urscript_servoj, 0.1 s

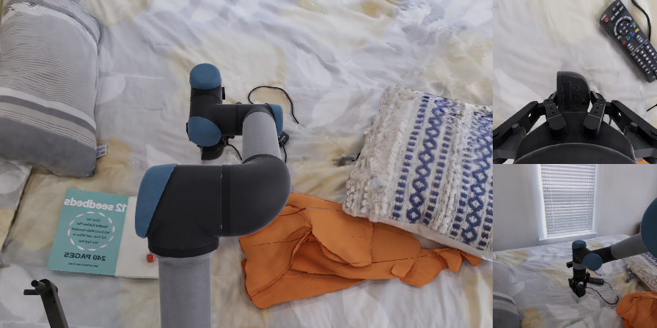R joints -173 -42 77 -124 -90 -4, 713 219 59, -1 0 -100, 19 -98 0, 62. Camera -15 35 1208, 50 6 -86, 12 -99 0
servoj([-3.0234, -0.7279, 1.3416, -2.1700, -1.5729, -0.0707])
rq_move(69)

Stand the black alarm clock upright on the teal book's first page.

servoj([-3.0234, -0.7470, 1.3333, -2.1556, -1.5729, -0.0706])
rq_move(189)
